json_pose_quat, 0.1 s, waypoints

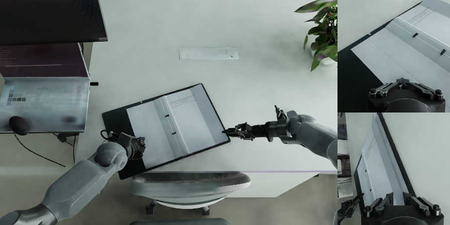R 566 -206 33, 22 80 -56, -14 -55 -83, 23. L 565 141 11, 57 -31 -76, -47 -88 0, 0. Camera 114 52 1095, 47 -2 -88, -4 -100 0
{"right": {"position": [0.566, -0.206, 0.033], "rotation": [0.462, -0.877, 0.114, -0.063], "gripper": 0.023}, "left": {"position": [0.565, 0.141, 0.011], "rotation": [0.087, 0.909, -0.229, 0.337], "gripper": 0.000}}

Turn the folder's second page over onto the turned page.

{"right": {"position": [0.569, -0.202, 0.046], "rotation": [0.468, -0.873, 0.119, -0.066]}, "left": {"position": [0.562, 0.145, 0.007], "rotation": [0.085, 0.910, -0.229, 0.334]}}
